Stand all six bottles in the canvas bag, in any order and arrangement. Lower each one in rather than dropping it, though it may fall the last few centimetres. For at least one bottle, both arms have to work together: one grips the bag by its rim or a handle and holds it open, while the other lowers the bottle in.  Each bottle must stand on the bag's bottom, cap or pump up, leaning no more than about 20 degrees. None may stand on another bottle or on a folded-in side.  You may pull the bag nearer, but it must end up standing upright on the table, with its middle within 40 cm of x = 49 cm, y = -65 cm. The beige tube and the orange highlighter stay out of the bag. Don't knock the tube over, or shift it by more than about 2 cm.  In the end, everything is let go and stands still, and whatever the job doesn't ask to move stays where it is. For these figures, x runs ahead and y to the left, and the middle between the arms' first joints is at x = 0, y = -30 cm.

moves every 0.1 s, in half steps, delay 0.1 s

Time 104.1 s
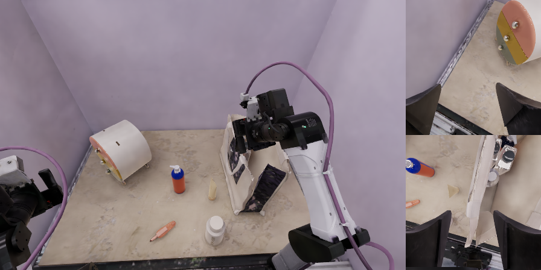C545 R534619355474575561593502538066 L384628317454542578586500551087

R464504441495480492509
R455512431493476491507
R468512446493482491500
R472524448491484489500
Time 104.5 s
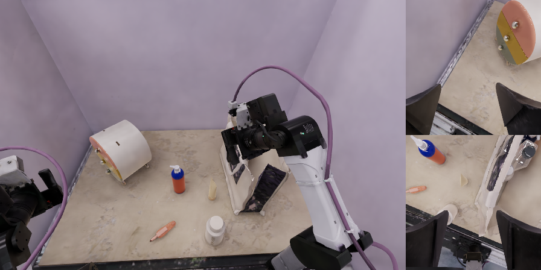C545 R527619345468577555587501549075 L384628317454542578586500551087

R472534448491484487500
R461544435489478487500
R472530450493484491500
R479532452493486491500
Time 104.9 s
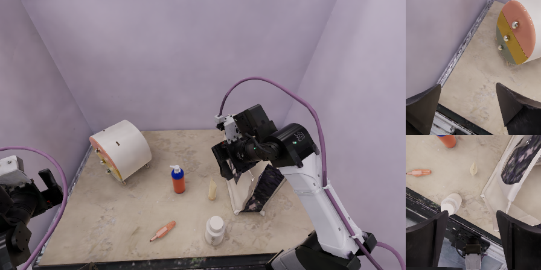C545 R521624335465582546580500560075 L384628317454542578586500551087

R481540453491488489500
R474556440489482487500
R477540458493486491500
R484544465495488492500
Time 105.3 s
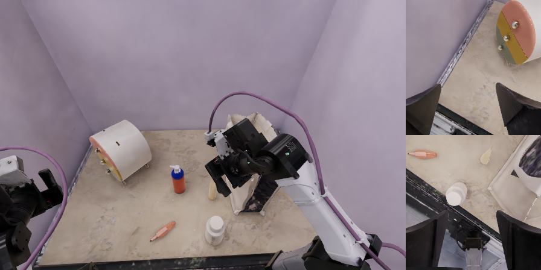C545 R519631325466587536573500569075 L384628317454542578586500551087

R486548467496488494500
R485564455493484491500
R484546469496488494500
R486548475498488496500
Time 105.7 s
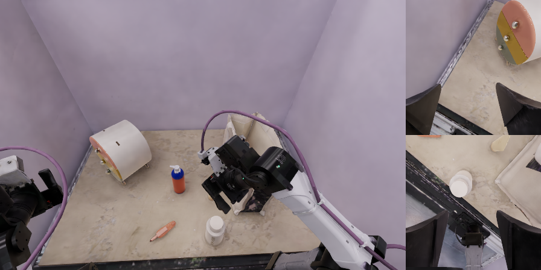C545 R519640318468590529567500575075 L384628317454542578586500551087

R486556477498488496500
R490570469494486494500
R488554477496488496500
R483546491500490500500
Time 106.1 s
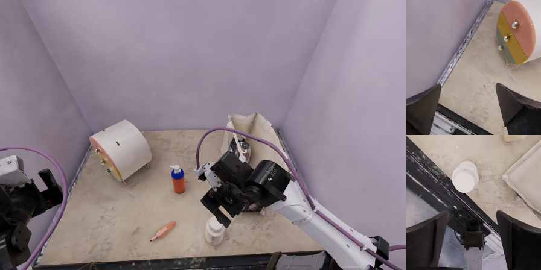C545 R519649312471593523562500579075 L384628317454542578586500551087

R480542499502492502500
R480542501502494502500
R480536501502494502500
R480528503502494502500
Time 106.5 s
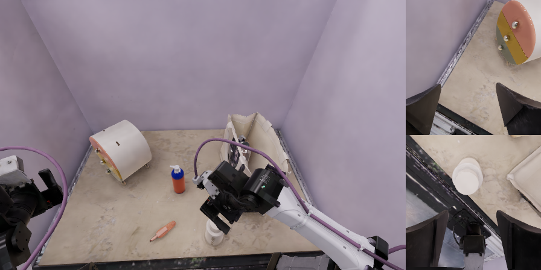C545 R518656311471593522560500580075 L384628317454542578586500551087

R482524503
R484520503
R486520501502494502500
R488520501
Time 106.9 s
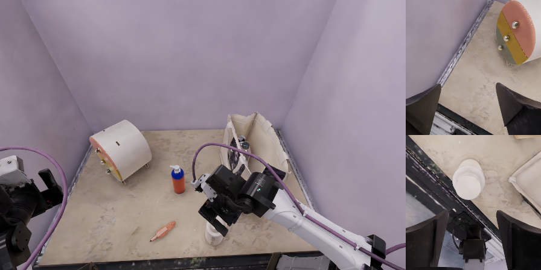C545 R518658311471593522559500580075 L384628317454542578586500551087

R488520501500494500500
R488516501
R488510501
R488508501
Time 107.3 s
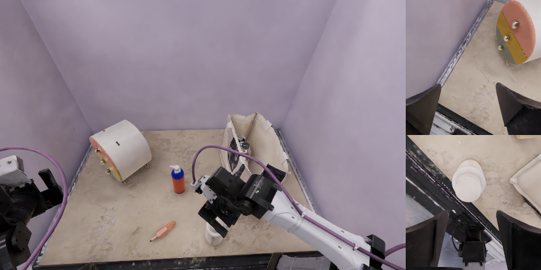C545 R517660311471593522559500581075 L384628317454542578586500551087

R490508499
R490508499
R490508499
R492506499
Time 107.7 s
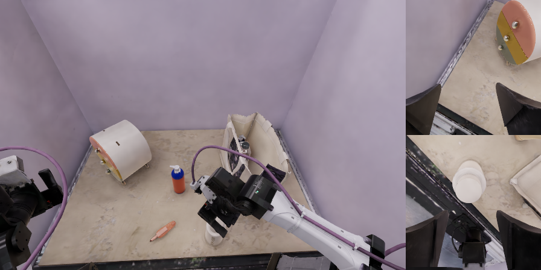C545 R517661311470593522558500581075 L384628317454542578586500551087

R494506502
R496506502
hold
hold
